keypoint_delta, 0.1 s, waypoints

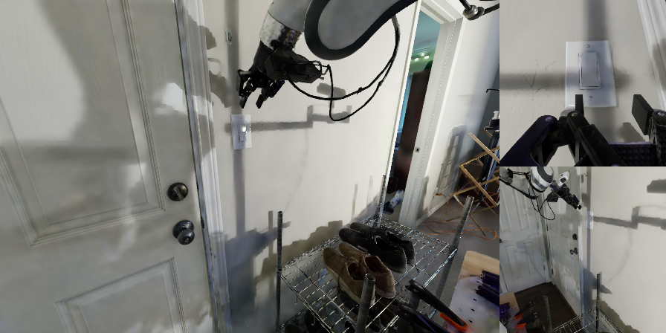R 5 -43 563, -37 69 62, -87 -2 -49, 53. Camera 476, -1 26 96, 100 4 0

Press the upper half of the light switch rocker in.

R518497490533504515472506479
